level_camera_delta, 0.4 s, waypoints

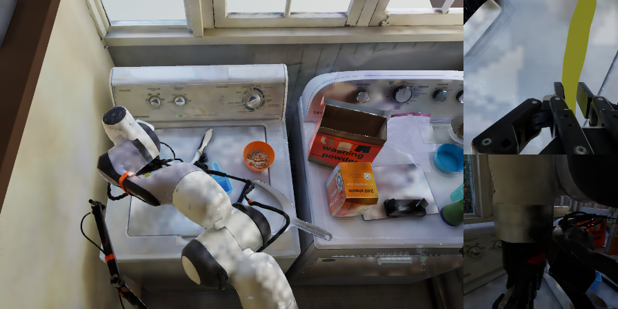R -309 1162 559, 5 100 -1, -96 4 -29, 18. Camera 1239, 0 88 47, 100 0 0

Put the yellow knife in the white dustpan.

R584488470501516501482
